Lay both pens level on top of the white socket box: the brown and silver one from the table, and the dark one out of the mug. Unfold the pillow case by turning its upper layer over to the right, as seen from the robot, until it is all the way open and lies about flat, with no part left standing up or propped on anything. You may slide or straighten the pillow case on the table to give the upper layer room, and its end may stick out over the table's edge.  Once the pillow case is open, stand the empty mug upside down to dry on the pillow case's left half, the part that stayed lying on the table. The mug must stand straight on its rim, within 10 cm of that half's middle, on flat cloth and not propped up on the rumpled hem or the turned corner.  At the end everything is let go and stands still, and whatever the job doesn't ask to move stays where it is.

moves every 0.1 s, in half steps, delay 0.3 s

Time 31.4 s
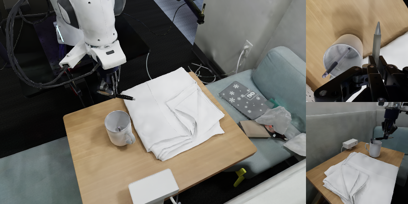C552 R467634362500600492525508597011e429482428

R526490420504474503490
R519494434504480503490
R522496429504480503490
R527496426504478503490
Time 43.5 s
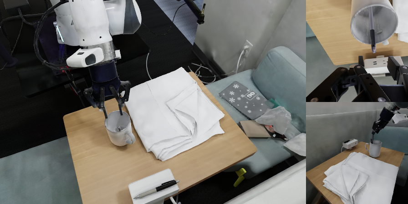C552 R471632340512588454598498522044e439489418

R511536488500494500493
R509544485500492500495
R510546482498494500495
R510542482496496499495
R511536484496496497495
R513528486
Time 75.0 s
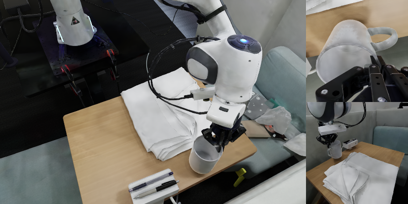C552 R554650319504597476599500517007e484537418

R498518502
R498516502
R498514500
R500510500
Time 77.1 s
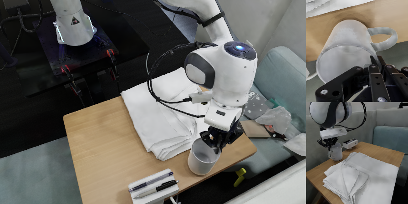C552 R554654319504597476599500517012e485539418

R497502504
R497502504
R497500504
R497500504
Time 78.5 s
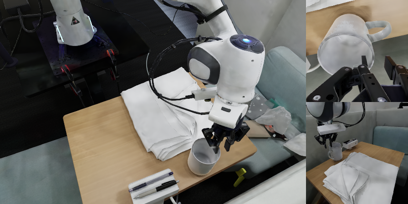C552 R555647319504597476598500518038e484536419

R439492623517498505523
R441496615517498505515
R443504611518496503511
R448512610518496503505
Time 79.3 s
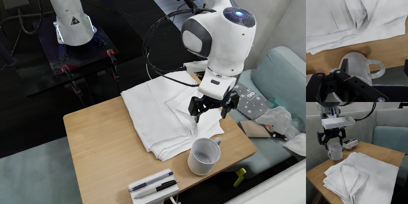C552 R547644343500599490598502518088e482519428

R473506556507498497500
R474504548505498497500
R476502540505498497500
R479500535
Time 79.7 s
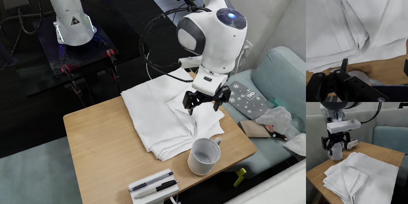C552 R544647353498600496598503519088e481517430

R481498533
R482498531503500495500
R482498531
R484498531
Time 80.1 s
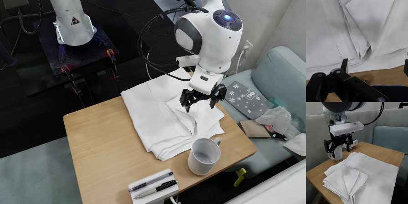C552 R543650357497600498598503519088e480516430

R485496526
R487492522
R488490518
R491488516
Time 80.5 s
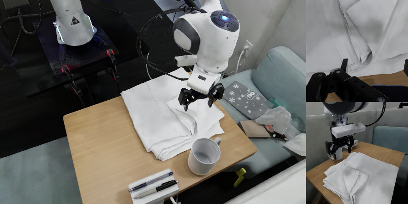C552 R542651360497600499598503519088e480515430

R491488516
R491490516
R489492516
R487496514
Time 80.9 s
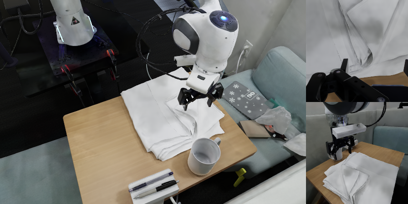C552 R542651360497600499598503519088e480515430

R488500508
R493502503
hold
hold
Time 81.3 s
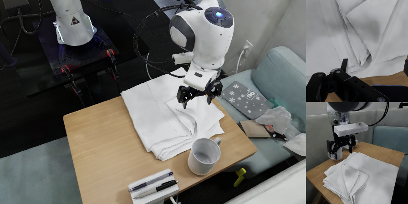C552 R541650362500600500598500519088e478512431

R504502499
R503502496
R503502496
R501502494
R501502494
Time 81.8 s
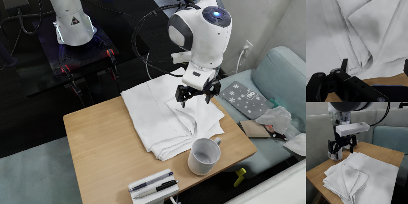C552 R540650363500600500598500519088e478511431

R501502494
R501502494
R501502494
R503502496
R503502496
R503502496
R502504498
R502504498
R502504498
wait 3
R502530500
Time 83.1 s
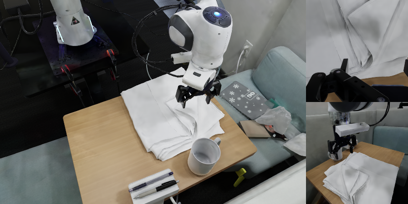C552 R540650362500600499598500519088e478512431

R504558501
R506574501
R508586500
R511584496
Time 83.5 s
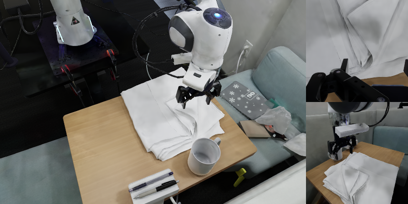C552 R540651362500600500598500519088e479513431

R511574494
R512560492
R512542492
R511532494
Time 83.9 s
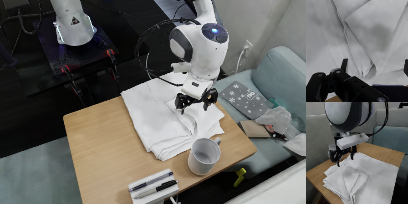C552 R540663363498600499598502518088e483520430

R511526496
R511522498
R509522498
R506522499
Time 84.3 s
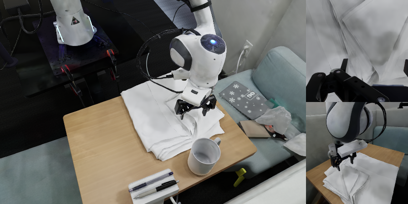C552 R541670362498600499598502518088e485526428

R506522499
R506520499
R506514499
R507508497
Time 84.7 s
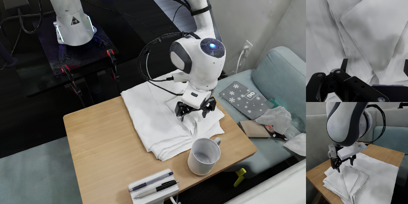C552 R541673362498600499598502518088e486528427

R507504497
R506502499
R506502499
R506502501
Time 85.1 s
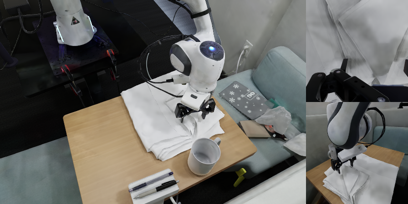C552 R541675362498600499598502518088e486530427

hold
hold
hold
hold
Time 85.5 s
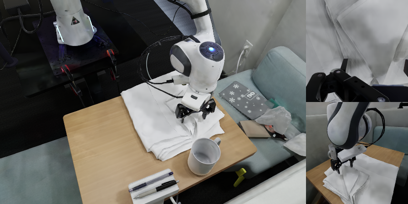C552 R542675362499600499598501519088e486530426

R500496502
R500496502
R500496502
R498496502
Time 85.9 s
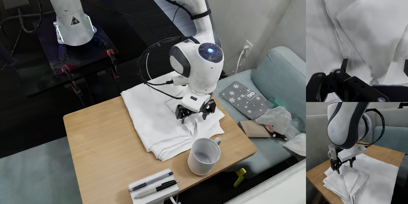C552 R542675362500600499598500519088e486530425

R498496502
R498496502
R498496502
R498496502
R498496502
R498498502
R497498504
R495500503
R495500503
R495500503
R495500503
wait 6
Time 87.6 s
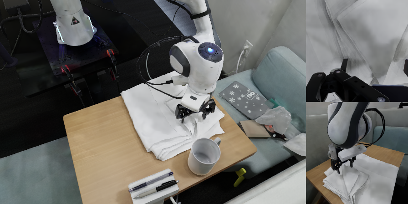C552 R542675362500600500598500519088e486530425

hold
R500500498500500500460
R500500498500500500460
R500500498500500500460
R500500498500500500460
R500500498500500500460
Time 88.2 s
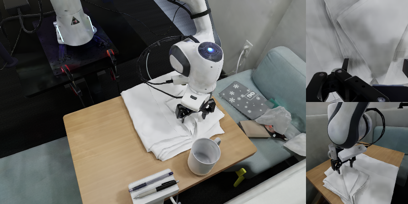C552 R542675362500600500598500519081e486530425

R500500498500498500460
R500500498500498500460
R500500498500500500460
hold
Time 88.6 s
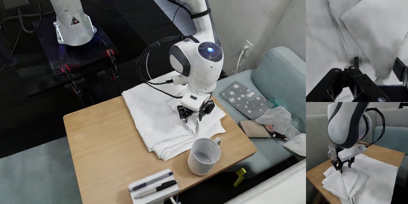C552 R542675362500600500598500519057e485530425

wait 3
R495470503506498489490
R489442506513498478490
R480414510516498469490
R469396512519498465490
R460388515519496467490
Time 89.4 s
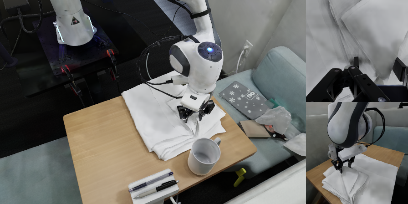C552 R542674362502600501598498520057e484528425

R453388519518496469490
R447392522516496471490
R444398524515496474490
R438404522515494476490
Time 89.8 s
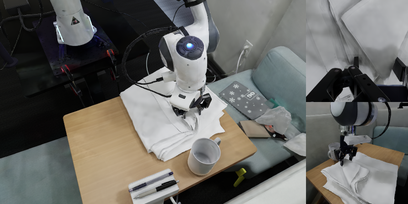C552 R538662361518598509596481520057e474516418

R437408520517494477490
R435410512517494477490
R434412503517494475490
R434416493517494475490
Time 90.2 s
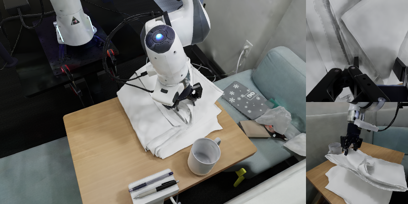C552 R531648361530594515592467520057e462504415

R433420487517494475490
R431436480515496474490
R426452473515498476490
R447470481511500484490
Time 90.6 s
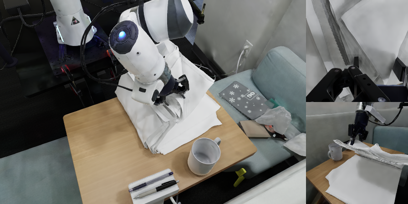C552 R520636360540589524587455520057e451497415

R445484479512502482490
R444490475512502480490
R457492481509500484490
R447502471512500482490
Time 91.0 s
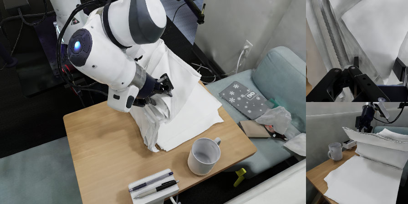C552 R509630355549582529581445518057e443494413

R441514466514500478490
R457516469512500482490e476530448
R451524460513500478490e472544435
R448526453515500474490
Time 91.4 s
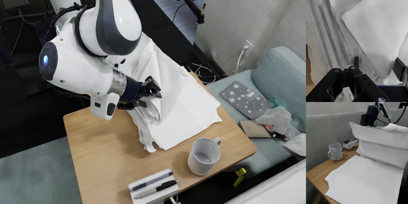C552 R501628353556576533576437516057e439494410

R465520458512500480490
R458528453515500474490
R452532452519498467490
R467530459516498473490
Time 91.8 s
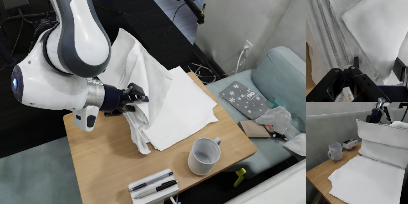C552 R491630349564568537569429512057e434497404

R460540455518500471490
R463542458518500471490
R467540459518498471490
R478536465514498478490
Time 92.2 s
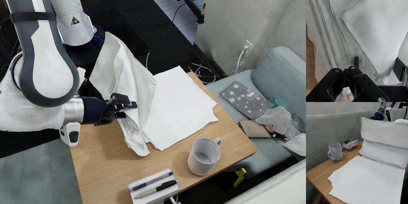C552 R483632345572556541559419507057e429504395

R482534468512498480490
R487530471512498482490
R489526473511498484490
R489524475511500486490
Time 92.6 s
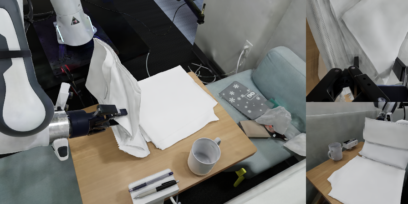C552 R477635341578544544548412502057e425514387

R488524477511500486490
R490522478509500487490
R490522480509500487490
R490520480509500487490
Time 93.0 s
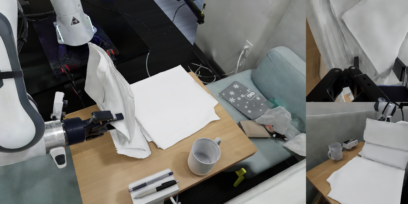C552 R474638339581536546542409499057e422521383

R493518482508500489490
R497514483507500493490
R499512485505500495490
R502510488
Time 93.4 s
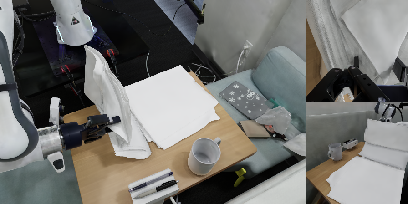C552 R473640338582531547537407496057e420525381

R502508488
R502506490
R500508492
R499506494
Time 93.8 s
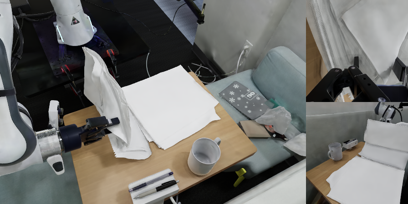C552 R472640338583530547536407496057e419528380

R499504496
hold
hold
hold
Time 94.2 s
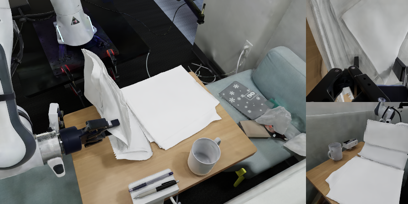C552 R472641337583528548534406495057e418530379

hold
R499498504
R499498504
R499498504
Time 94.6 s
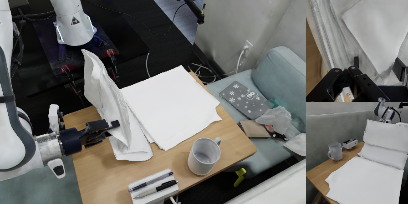C552 R472641336584527548534406494057e418531379

R499498504
R499498504
R499498504
R499498504
R499498504
R499498504
R499498504
R499498504
R499498504
R499498504
R499500504500498502523
R497500504500498502523
R497502504500500502523
R498502502500500500516
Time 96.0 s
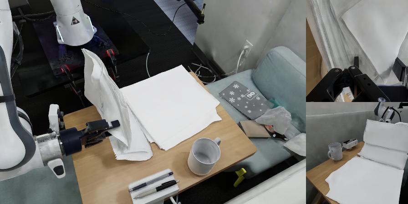C552 R473641336584527548534406494056e418531379

R498504500500500500508
R498504500
R498504498
hold
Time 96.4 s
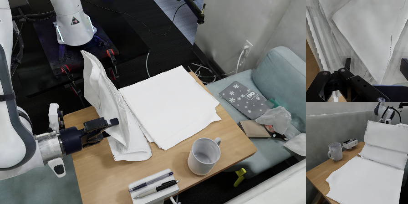C552 R472641337583528548535406494079e418530379

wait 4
R497506483489498512500
R492510468478494526500
R489508455470492537506
R490500447467490542506
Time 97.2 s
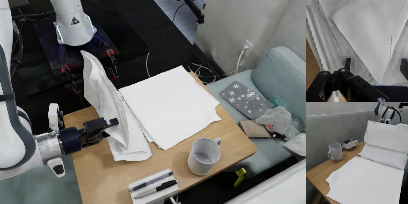C552 R472641336583528548535407494079e419530379

R495490442467492544507
R499484441466494546500
R511466433466494546500
R521450427467494544500
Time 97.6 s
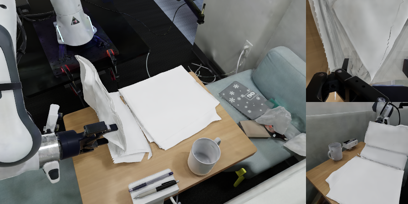C552 R470643330575547546550414507086e423525381

R532434421469494545500
R539428416467496544500
R555444429469500541492
R570462447473504535492
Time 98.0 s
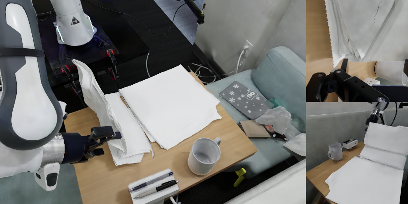C552 R472639319559570539567430524088e431518386

R570480465478506530494
R575500482483508525490
R578510495484510521490
R581516504486512518493
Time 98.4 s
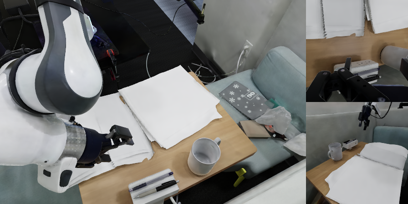C552 R482629310543586528579449534080e439511393

R558514507489510514500
R557516511489510514492
R559516510489512514491
R571518512487514516492
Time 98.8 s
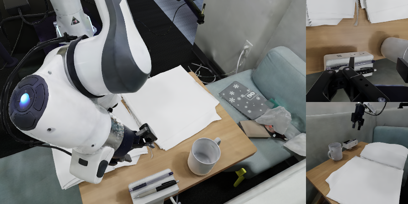C552 R495629309535592519585461535070e446510397

R557516511489510512500
R563518512489510512494
R566522509489512514494
R574524507487514516500
